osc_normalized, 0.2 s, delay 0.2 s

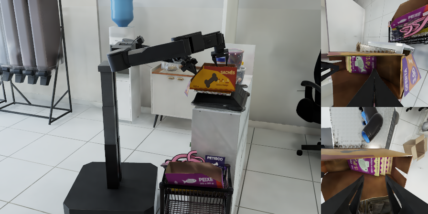R 708 -73 248, 23 5 -97, 97 -12 22, 51. L 560 -61 189, 60 -44 -67, -71 10 -70, 0. Base. Camera 418 -1935 659, -4 94 -34, 100 4 0

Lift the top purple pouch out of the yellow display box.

[0.006, 0.002, 0.024, 0.005, -0.015, 0.001, -0.01, 0.000, -0.006, -0.009, -0.002, 0.003, 0.004, 1.00, 0.000, 0.000, 0.000]
